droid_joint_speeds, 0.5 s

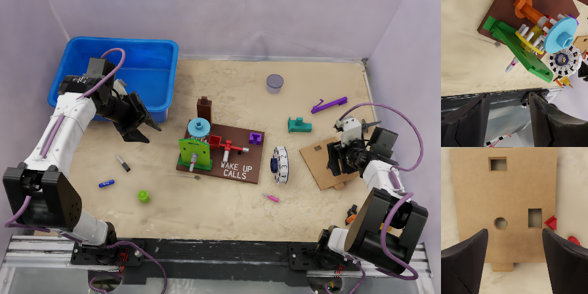R joints -25 75 36 -17 -25 -39, 286 -380 64, 63 17 -76, 34 -94 8, 60. L joints -4 87 81 -67 26 -41, 288 189 206, 22 -45 -87, 49 -72 50, 44. Camera -158 -1 963, 47 0 -88, 2 -100 2

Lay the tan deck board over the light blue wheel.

[0.00, 0.00, 0.00, 0.00, 0.00, -0.01, 0.33, 0.00, 0.00, 0.00, 0.00, 0.00, 0.00, 0.51]
